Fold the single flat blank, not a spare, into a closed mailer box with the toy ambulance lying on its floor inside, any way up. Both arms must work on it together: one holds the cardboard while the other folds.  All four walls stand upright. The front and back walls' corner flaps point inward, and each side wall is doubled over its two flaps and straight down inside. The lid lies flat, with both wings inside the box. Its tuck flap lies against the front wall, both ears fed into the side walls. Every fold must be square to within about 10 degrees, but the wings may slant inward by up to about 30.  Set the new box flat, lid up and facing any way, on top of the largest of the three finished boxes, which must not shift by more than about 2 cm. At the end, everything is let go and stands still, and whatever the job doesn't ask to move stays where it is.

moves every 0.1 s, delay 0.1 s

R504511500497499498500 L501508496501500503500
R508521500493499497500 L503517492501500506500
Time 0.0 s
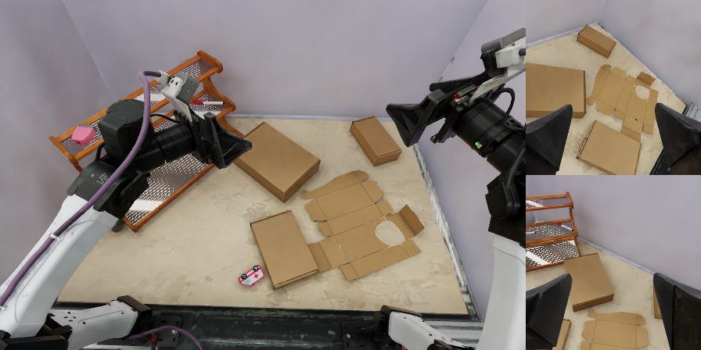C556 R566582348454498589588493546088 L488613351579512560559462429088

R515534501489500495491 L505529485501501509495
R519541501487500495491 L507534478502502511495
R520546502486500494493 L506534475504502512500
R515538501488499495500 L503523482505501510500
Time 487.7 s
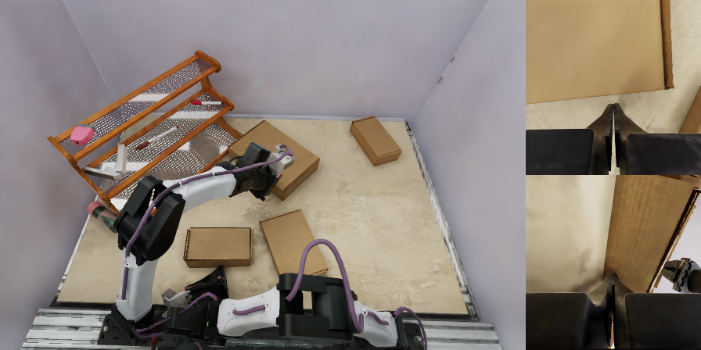C556 R470711315479552583488415551000 L507707373548578540565499424000

R501500500 L469463480504501498500
L465460480504501498500
L468469485503501498500
R502499498500501499500 L465476480
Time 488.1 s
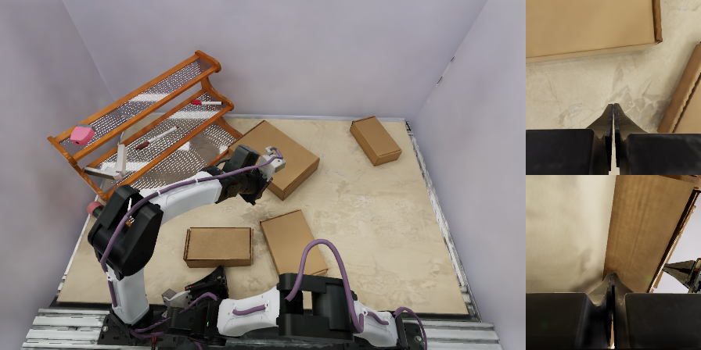C556 R470711315479552583488415551000 L500699368549577542565501424000

R504499496 L464480475
R504498496 L468485474498502500500
R504495489 L466480474
R505491483 L466477474
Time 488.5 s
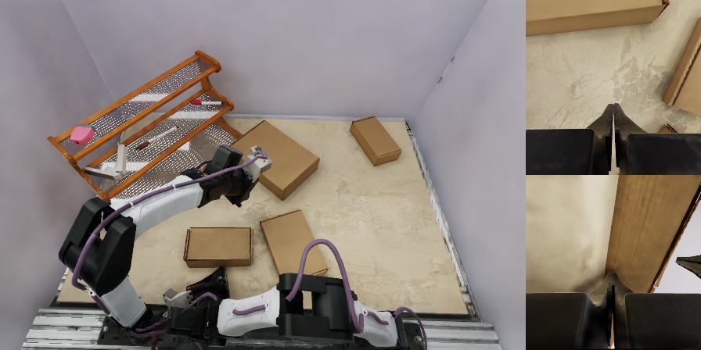C556 R471711314480553583487415551000 L491694363548576543566501425000

R504490481501500501500 L469483475498502500500
R502484483504501503514 L465485474496498500500
R500478489506501505513 L465487473495495500500
R500472495508503507530 L462496471491488500500
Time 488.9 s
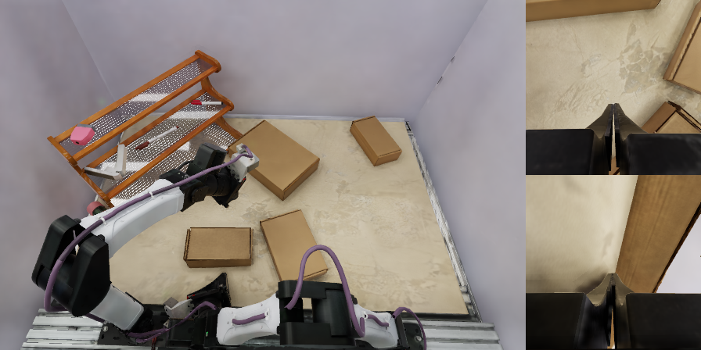C556 R472712309480553582486415551006 L483687359548575545567502426000

R499469498508503508519 L461500471489482499500
R499466500509503509532 L463504473488477499500
R498467499508502510520 L463509474486474499500
R498464500509502510532 L462510474486472500500
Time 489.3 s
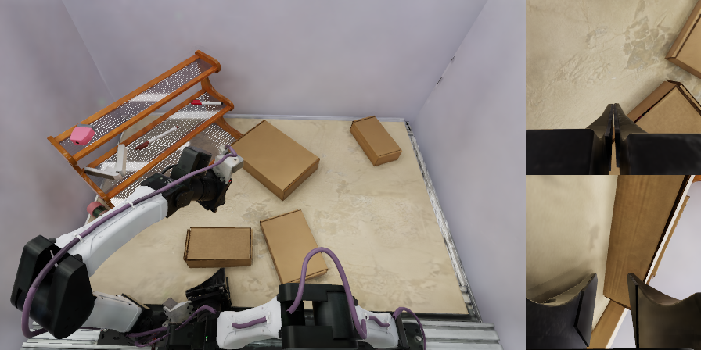C556 R472708309480547586489412546041 L474685353543578546576496435000

R499466499509502510519 L462509474486472500500
R501468500509502509524 L461509474487471500500
R502470500509502508513 L461508474487471500500
R502474500507501506509 L461509473487471500500
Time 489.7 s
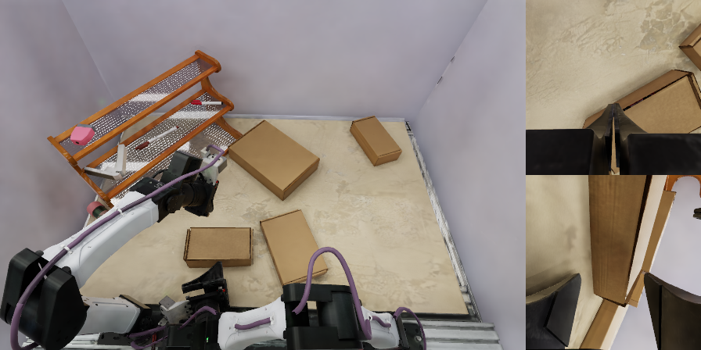C556 R471703309478542588496409542072 L465686349532582546589490456000

R502477499506501504500 L462509473486471500500
R502480499505500503500 L463510474487472500500
R502481499505500503500 L465510475488474500500
R502481499504500503500 L472509478490480500500
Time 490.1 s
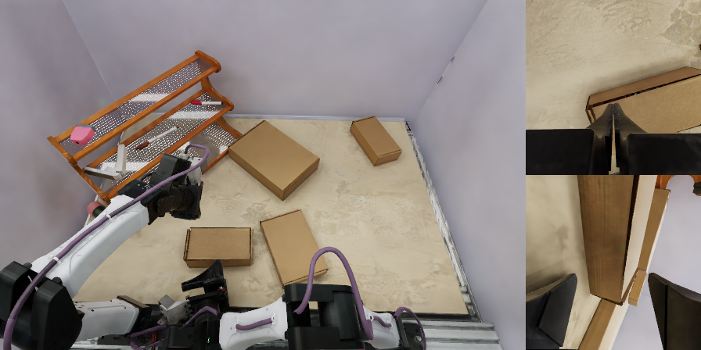C556 R471702309478539589498408540077 L456687345522587545597486480000

R502481499504500503500 L478512481493485501500
R501482499503500503500 L483514484495489501500
R501488499503500502500 L485515486496492501500
R501496500 L487513489497494501500
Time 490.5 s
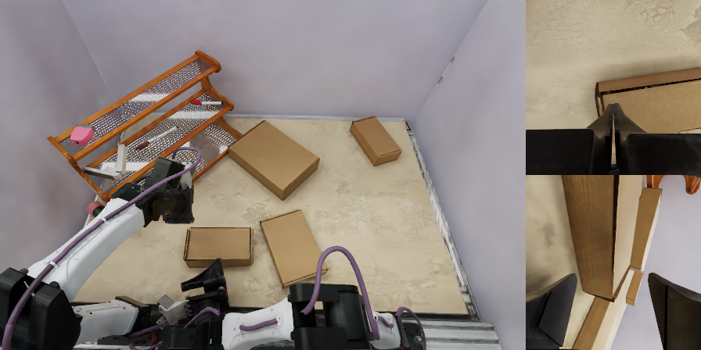C556 R471697309477536590500407537077 L452690342516589542599485493000

R502503500 L489511493499495500500
R501505500 L491510494500496500500
R500505500 L492511495501497500500
R500505500 L493508495
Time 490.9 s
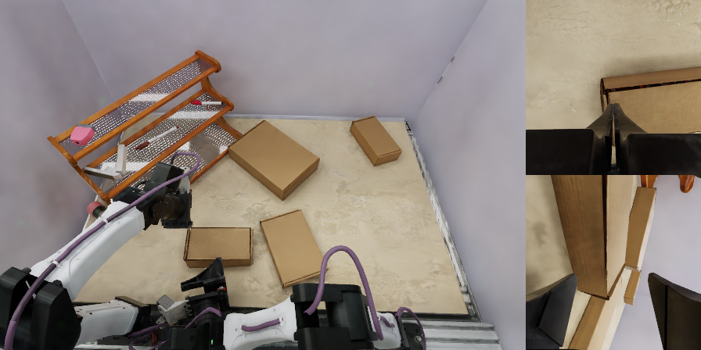C556 R471696309477535591501407536077 L450693340515591540599486496000

R500504500 L493505496501497500500
R500504500 L493502497
R500504500 L493501497
R500504500 L493501497
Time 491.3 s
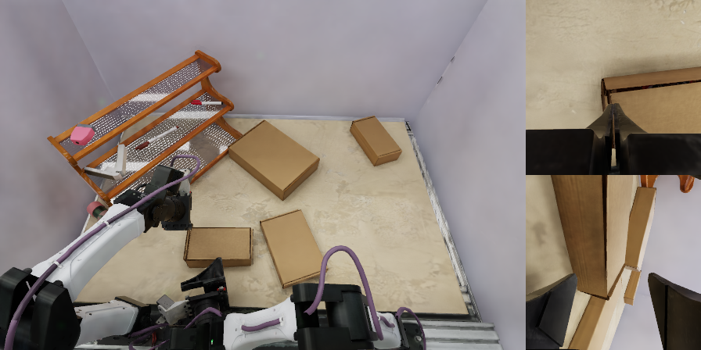C556 R471696309477535591501407536077 L450695339515590540599486496000

R500504500 L493501497
R500504500 L494501497
R500504500 L497501497
R500504500 L498502498
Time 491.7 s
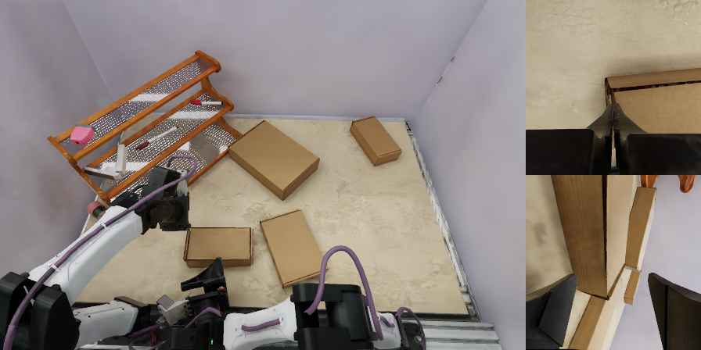C556 R471696309477535591501407536077 L449695339514590541599486498000

R500504500
R500504500
R500503500
hold
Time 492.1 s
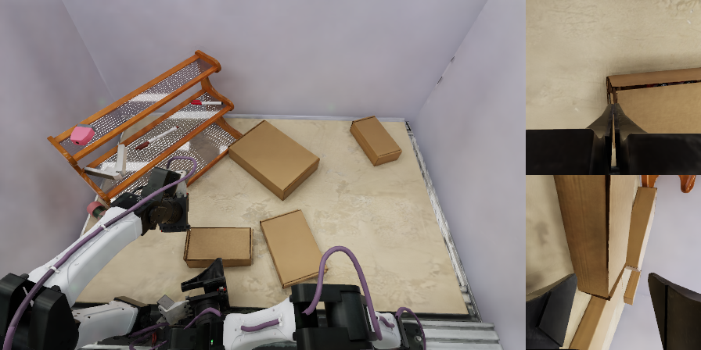C556 R471697309477535591500407536077 L448695339513590541599486498000

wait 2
L500503501
L500506502
L500510502
L500512502
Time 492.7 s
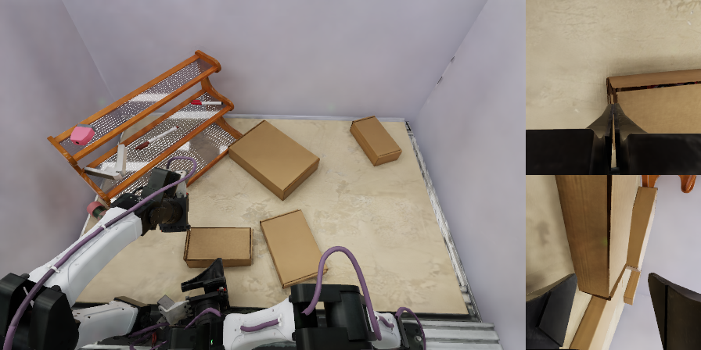C556 R471697309477535591500407536077 L448696339514590541599486499000

L500513501
L500513501
L500513501
L500512501
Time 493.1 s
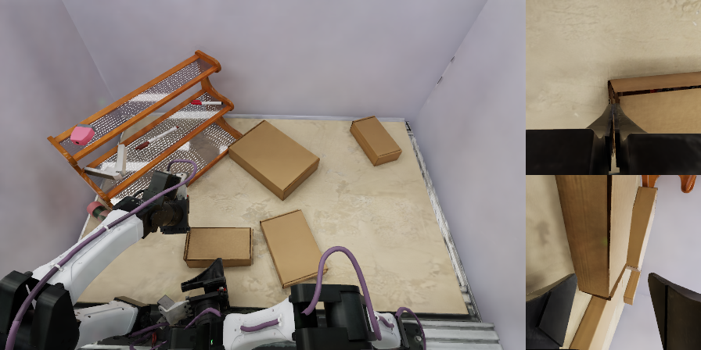C556 R471697309477535591500407536077 L448698339514590542599486499000

L500509500
L500507500
L500508498
L500508497497501501500
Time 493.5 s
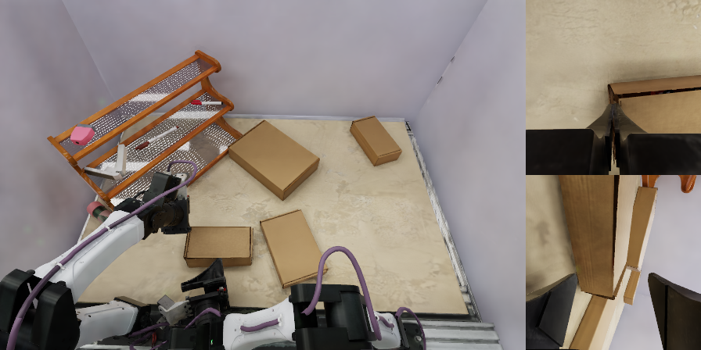C556 R471697309477535591500407536077 L448699340514589543599485499000

L499508496497501501500
L499508496496501501500
L499508498497501501500
L499508500496501501500
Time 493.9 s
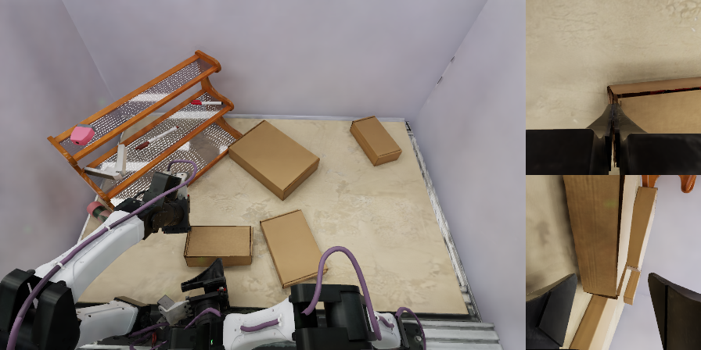C556 R471697309477535591500407536077 L449699340514589544599485499000

L498508501496501501500
L498508500494501502500
L497508498494501502500
L498508495493502502500
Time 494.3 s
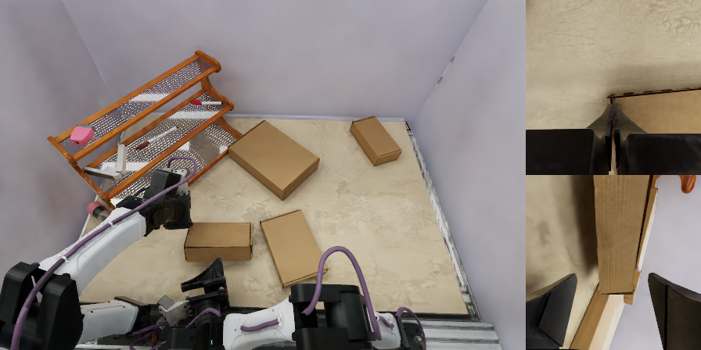C556 R471697309477535591500407536077 L449699344515587547599484499000

L497507492493502502500
L498507490493502502500
L498506488493502502500
L498506487493503502500
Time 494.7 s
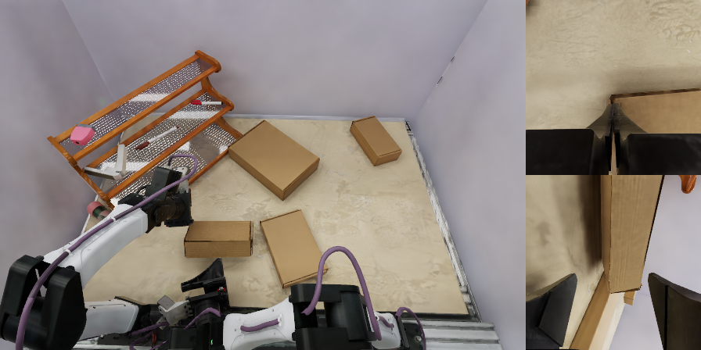C556 R471697309477535591500407536077 L449700346514587547599484500000

L498506487493503502500
L498506487493503502500
L498506487493502502500
L498505488493502502500
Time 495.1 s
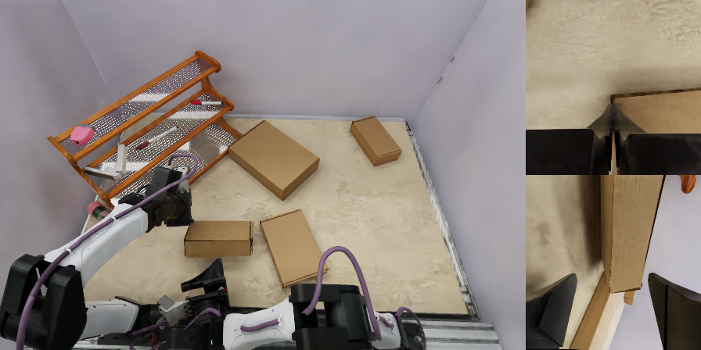C556 R471697309477535591500407536077 L449700346514587547599484499000

L498505488494501501500
L498505489495501501500
L498505490496501501500
L498505491496500501500
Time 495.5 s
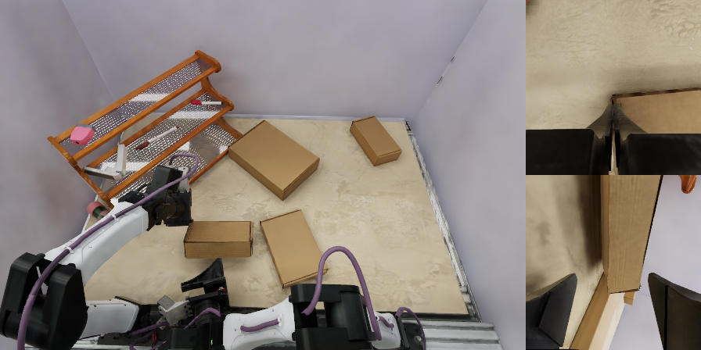C556 R471697309477535591500407536077 L449700346514588545599485499000

L498505491496500501500
L498505491496500501500
L498505491496500501500
L499505491496500501500
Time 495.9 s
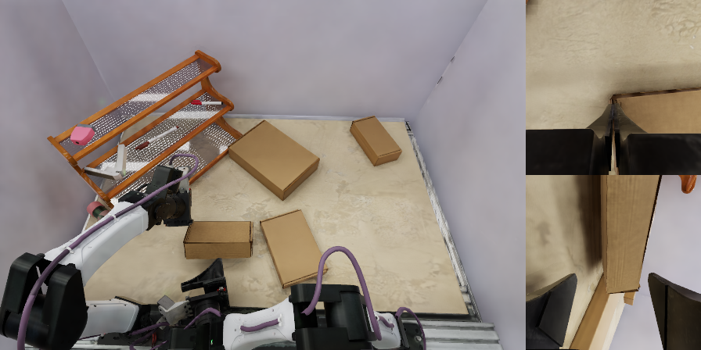C556 R471697309477535591500407536077 L449700346513589545599486498000

L499505492497500500500
L499505492497500500500
L499505492497500500500
L499506492497500500500
L499505492497500500500
L499506492497500500500
L499505492497500500500
L499506492497500500500
R499500503498500500500 L499505492497500500505
R499500507496499500500 L499505492497500500500
R498498515493499500500 L499506492497500500500
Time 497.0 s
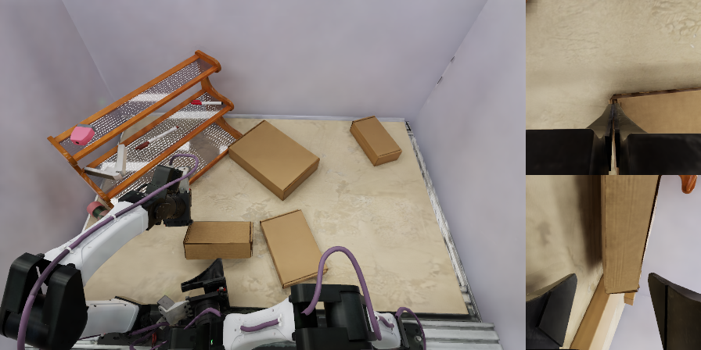C556 R471697309477535591500407536077 L448700345513589544599486498000

R498495523491500500500 L499505492497500500500
R498491523492500500500 L499505492497500500500
R497487519494500502500 L499506492497500500500
R494485513496498503500 L499505492497499500500
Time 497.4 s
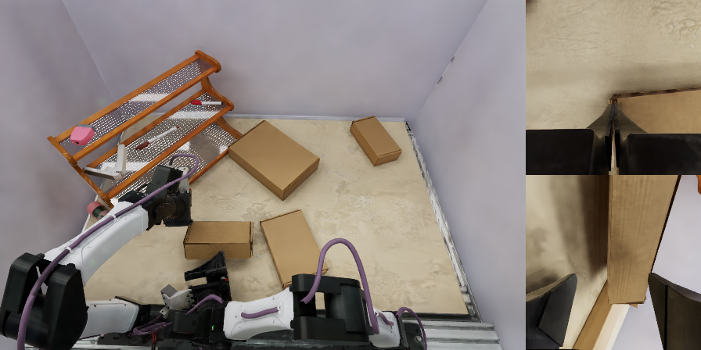C556 R472700314479542588499409542077 L448700345513589544599486498000

R493486511498498503500 L499505492497499500500
R492489515499498504500 L499505492497499500500
R493492519500498504500 L499506492497499500500
R495495523500499503500 L499505492497499500500
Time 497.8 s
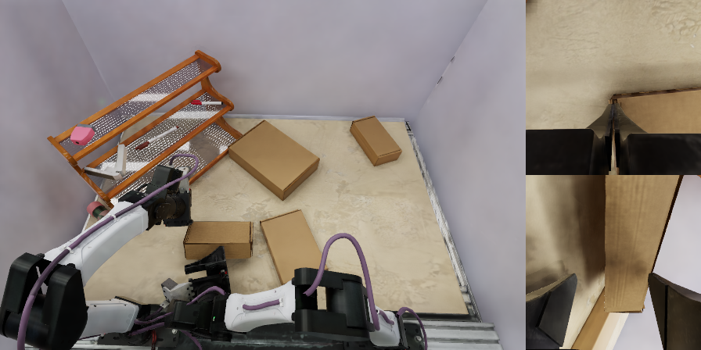C556 R472700318478545587499411546077 L448700345513589544599486498000

R496497523 L499505492497499500500
R496499520 L499505492497500500500
R497502518 L499505492497500500500
R498503512 L500505492497500500500
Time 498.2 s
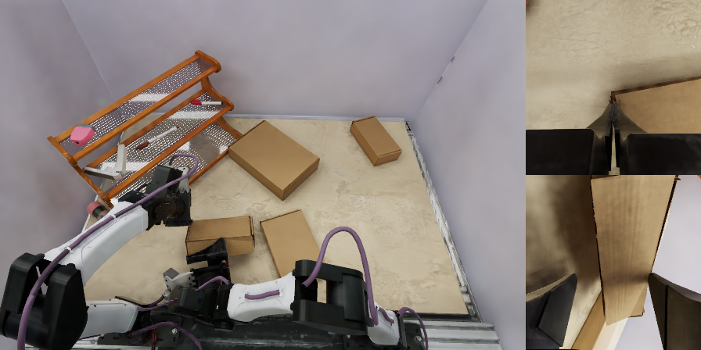C556 R472700324478543588500410544077 L448700345513589544599486498000

R498503507 L500505492497500500500
R498503504 L501505492497500500500
R498503503 L501505492497500500500
R498503503498499500495 L501505492497500500500
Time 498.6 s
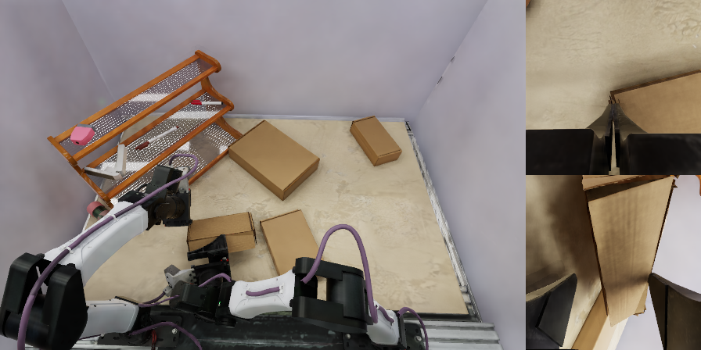C556 R472700326478542588501410543077 L448700345513589544599487498000

R498503503498499500495 L500505493497500500500
R499502502498499500495 L501505493497500499500
R499503501498499500490 L501505493497500499500
R499504501498499500495 L501505492497500500500
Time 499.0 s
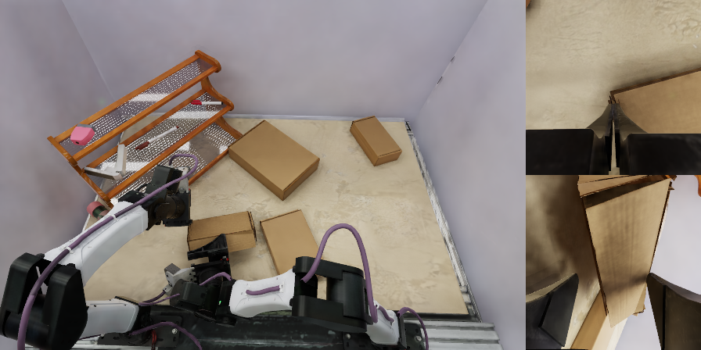C556 R472700327478542588501410543072 L448700345513589544599487498000

R499504500498499500490 L501505493
R499506499497499499493 L501505493497500499500
R499506499497499499495 L501505493497500499500
R499508498497499499500 L501505493
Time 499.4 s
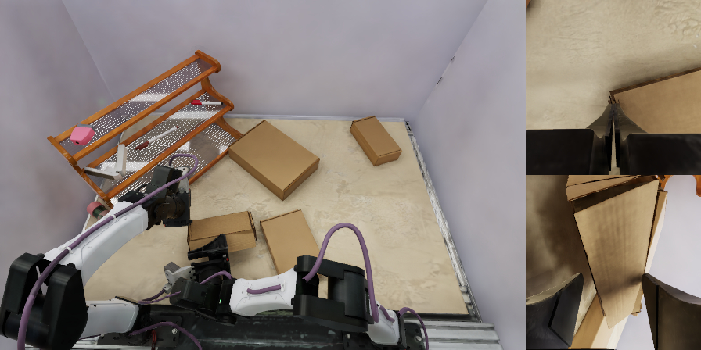C556 R472699327478541588502409542063 L448700345513589544599487499000

R499508498497499499500 L501505493
R499508498497499499500 L501505493
R499508498497499499495 L501505493
R499508498497499499495 L501505493
R499508498497499499495 L501505493
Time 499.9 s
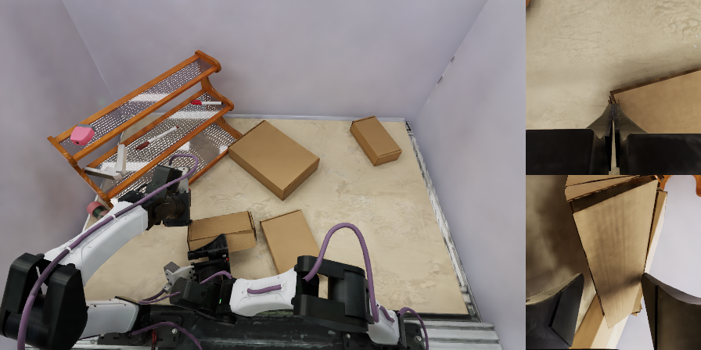C556 R472698327478541588502409542062 L448700345513589544599487498000

R499509498497499499490 L501505493
R499509498497499499495 L501505493
R499509498497499498490 L501505493
R499511498497499498490 L501505494
